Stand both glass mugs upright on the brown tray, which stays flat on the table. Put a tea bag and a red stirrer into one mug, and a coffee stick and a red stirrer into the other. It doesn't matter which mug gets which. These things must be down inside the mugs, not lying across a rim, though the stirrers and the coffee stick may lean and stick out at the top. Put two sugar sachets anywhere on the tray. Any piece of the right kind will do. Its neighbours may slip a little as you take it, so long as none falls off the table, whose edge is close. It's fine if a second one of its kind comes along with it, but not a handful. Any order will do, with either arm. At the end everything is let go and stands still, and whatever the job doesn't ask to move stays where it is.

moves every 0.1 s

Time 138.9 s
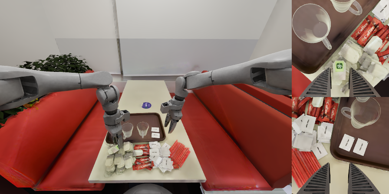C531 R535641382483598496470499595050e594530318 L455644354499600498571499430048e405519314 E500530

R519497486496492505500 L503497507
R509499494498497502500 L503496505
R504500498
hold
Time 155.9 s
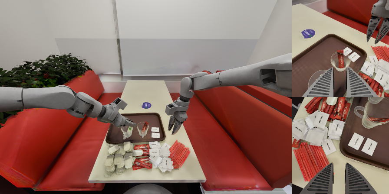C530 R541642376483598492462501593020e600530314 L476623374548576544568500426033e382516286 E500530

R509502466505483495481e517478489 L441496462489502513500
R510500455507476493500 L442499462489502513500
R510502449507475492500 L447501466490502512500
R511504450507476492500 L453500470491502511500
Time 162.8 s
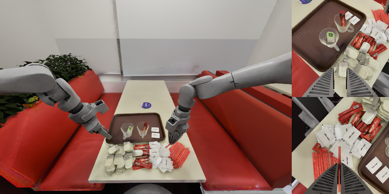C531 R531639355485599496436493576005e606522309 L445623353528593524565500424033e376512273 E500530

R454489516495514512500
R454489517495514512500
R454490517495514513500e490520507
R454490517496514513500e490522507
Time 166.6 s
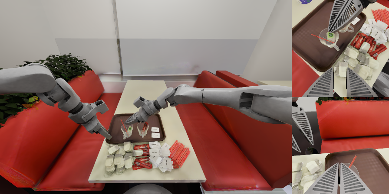C531 R466624379426566508509497600001e590553314 L445623353528593524565500424033e376512273 E500530

R560492484506484484500
R561497483507483483500e521477495
R560503483507482483500e519482493
R558509480506482484500
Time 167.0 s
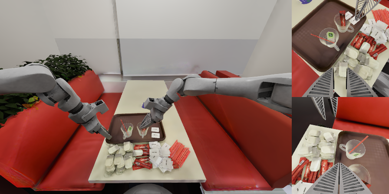C531 R491627370444583498481490598000e598544313 L445623353528593524565500424033e376512273 E500530

R557512480506482484500
R556511481507482484500
R555511480507482484500
R555511480506482484500
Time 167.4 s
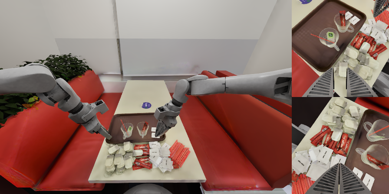C531 R515635361468594494454489588000e605538309 L445623353528593524565500424033e376512273 E500530

R555512480506482484500
R555513480506482484500e516491487
R554514479505482485500
R553516478505483485500
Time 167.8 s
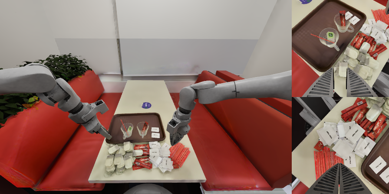C531 R539643353492600497431497572000e610535305 L445623353528593524565500424033e376512273 E500530

R535521486504489490500
R517524493502494495500
R506521497500497498500e497500503
R500515497e496498505
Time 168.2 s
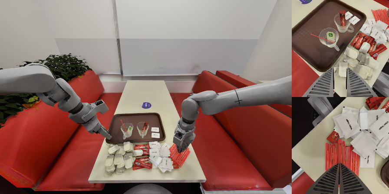C531 R547652349500600500425501566000e612535303 L445623353528593524565500424033e376512273 E500530

R497504502
R498499500
R498499499
R499499499
R499498499
R499498500
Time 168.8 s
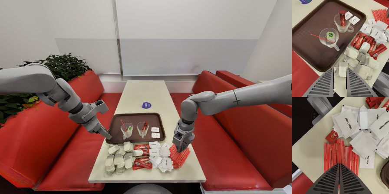C531 R546653350500600500425500566000e611535304 L445623353528593524565500424033e376512273 E500530

hold
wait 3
R500502500
R500504500
R500506500
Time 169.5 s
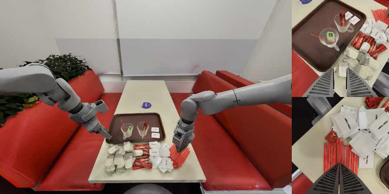C531 R546653350500600500425500566000e611535304 L445623353528593524565500424033e376512273 E500530

R500508499
R500508498
R500507498
R500506499e498496503
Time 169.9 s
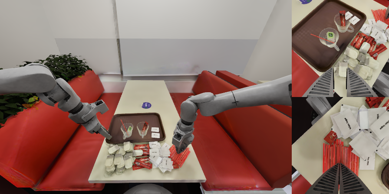C531 R546656349500600499425500566000e610536305 L445623353528593524565500424033e376512273 E500530

R501506499e498495503
R500501502
hold
hold
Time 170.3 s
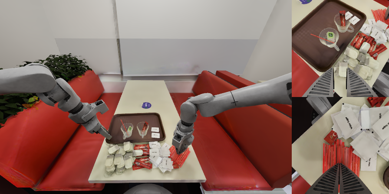C531 R546656350500600499425500566000e610535305 L445623353528593524565500424033e376512273 E500530

hold
R500501500500500500514
R500501500500500500513
R500501500500500500512
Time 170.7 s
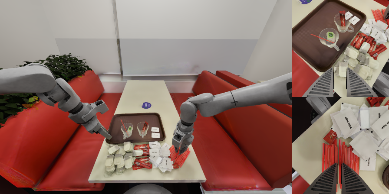C531 R546656350500600500425500566010e610534305 L445623353528593524565500424033e376512273 E500530

hold
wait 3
R501499499
R501497499
R502498497
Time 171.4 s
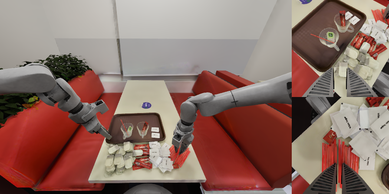C531 R546656350500600500425500566012e610534305 L445623353528593524565500424033e376512273 E500530

R504499495
R506499495
R505499497
R505499498
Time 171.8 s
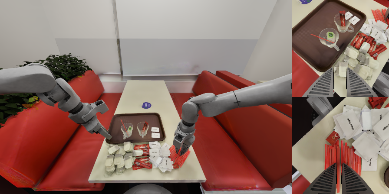C531 R547655348499600499425500566012e611534304 L445623353528593524565500424033e376512273 E500530

R506500497
R505500498
R503500499e500495500
R502500500e500495501
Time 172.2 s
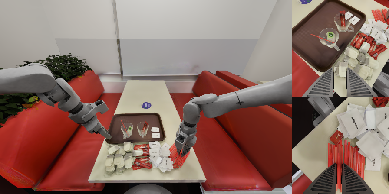C531 R549656347500600499425500566012e612533303 L445623353528593524565500424033e376512273 E500530

R499498502
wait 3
R499500501
R498500502
R498502502
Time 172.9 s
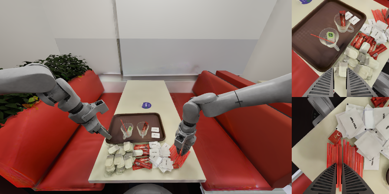C531 R548655348500600500425500566012e611533304 L445623353528593524565500424033e376512273 E500530

R498505502
R498505500
R499504499
R499503499
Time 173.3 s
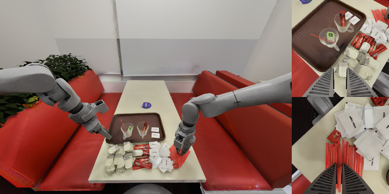C531 R548656349500600500425500566012e611533305 L445623353528593524565500424033e376512273 E500530

R500503500
R500502500
hold
hold
hold
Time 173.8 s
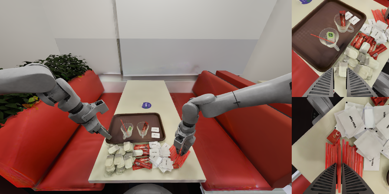C531 R548657349500600500425500566012e611533305 L445623353528593524565500424033e376512273 E500530

R500501500500500500494
R500501500500500500494
hold
hold
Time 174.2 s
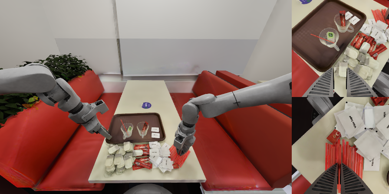C531 R548657349500600500425500566005e611533305 L445623353528593524565500424033e376512273 E500530

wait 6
R500497500
R500493500
R500485500
R501478501
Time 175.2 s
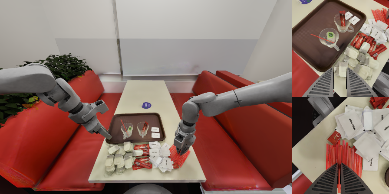C531 R547654348500600499425500566005e611532304 L445623353528593524565500424033e376512273 E500530

R501477502
R501478502
R501484502
R501489502
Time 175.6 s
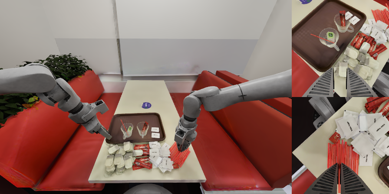C531 R547647348500600500425500566005e612529303 L445623353528593524565500424033e376512273 E500530

R501494500
R501496500e500492500
R501497500e500493500
R500497503
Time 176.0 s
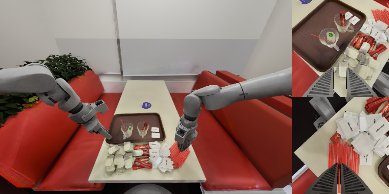C531 R548646348500600499425500566005e612527303 L445623353528593524565500424033e376512273 E500530

R500498502
R500498501
hold
hold
hold
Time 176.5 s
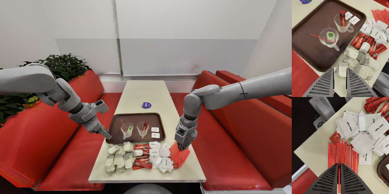C531 R548646349500600500425500566005e612527304 L445623353528593524565500424033e376512273 E500530

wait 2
R495498503500503502500
R489495506499505505500
R478490514497509509500
R470487517496512511500
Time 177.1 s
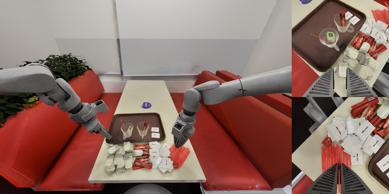C531 R540642352490599497432495573005e612528304 L445623353528593524565500424033e376512273 E500530

R468487520496514512500
R467488519495514513500
R467488519495514513500
R467487518495513513500
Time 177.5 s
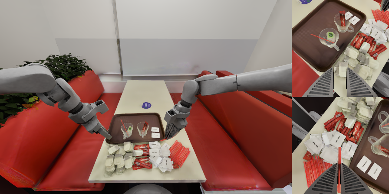C531 R526635361471595494450489586005e609530306 L445623353528593524565500424033e376512273 E500530

R467487518495514512500
R467488519496514512500
R468488519496514512500
R468488519495514513500
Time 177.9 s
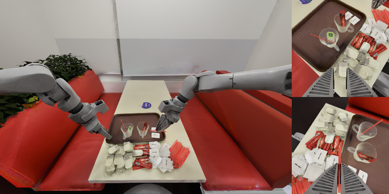C531 R512627369452588497470487595005e607534308 L445623353528593524565500424033e376512273 E500530

R468489519495514513500
R468491519495514512500
R468493518495514512500
R467494518495514512500
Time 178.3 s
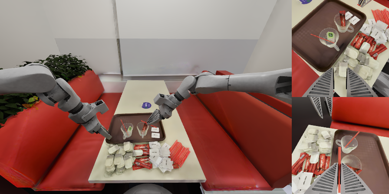C531 R497621377436577503492490599005e604539310 L445623353528593524565500424033e376512273 E500530

R468498518494514512500
R468500518494514512500e490526501
R469510517495513512500e489532499
R471522512494512511500
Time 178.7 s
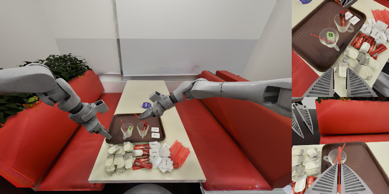C531 R484620386424564512513497599005e600548310 L445623353528593524565500424033e376512273 E500530

R482532505496507507500
R491536500498502503500
R498534498
R499530496
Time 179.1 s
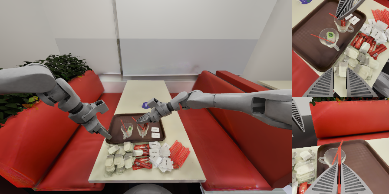C531 R481631388422561514518500598005e597556310 L445623353528593524565500424033e376512273 E500530

R500521496
R500516497
R500509498500500499511
R500506497500500499511
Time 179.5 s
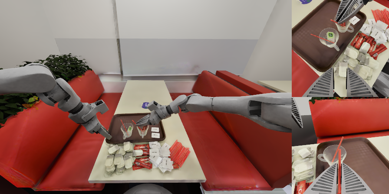C531 R480634388422561514518500598011e595558309 L445623353528593524565500424033e376512273 E500530

R501505497500500499507
R502505498
R503505499
R503505500
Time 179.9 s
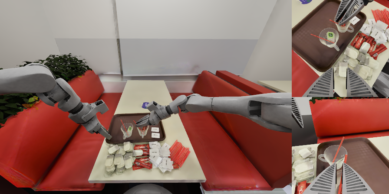C531 R480635387422561514517500598015e595558309 L445623353528593524565500424033e376512273 E500530

R502504499
R501503499
hold
hold
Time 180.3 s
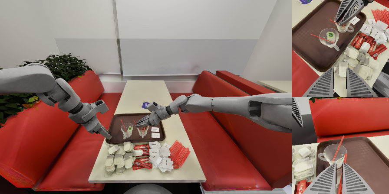C531 R481635387422561514518500598015e596558309 L445623353528593524565500424033e376512273 E500530

hold
R504494499
R507487499
R514472499
R519460499500500499500
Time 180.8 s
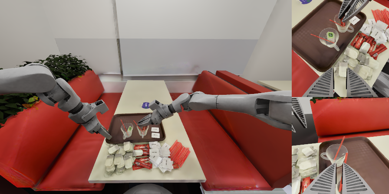C531 R485630385423562513517501598015e599554308 L445623353528593524565500424033e376512273 E500530

R530458498499500491540
R538459497498500483540
R538466497497500480527
R534472498497500479509e491463516
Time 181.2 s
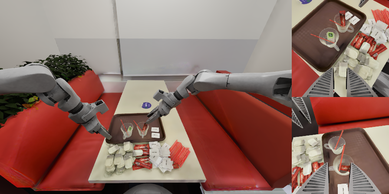C531 R500619384440579510518501598057e603539310 L445623353528593524565500424033e376512273 E500530

R521480498498499484500e488476514
R510485499499499490500
R503492499500499496500
R499494500
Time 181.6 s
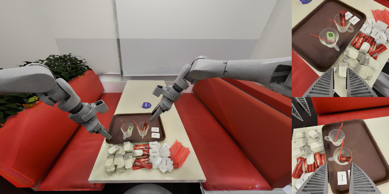C531 R505615383451586509518500598059e600533314 L445623353528593524565500424033e376512273 E500530

R499497499
R499497500
R499498501
R499498501
R499498500
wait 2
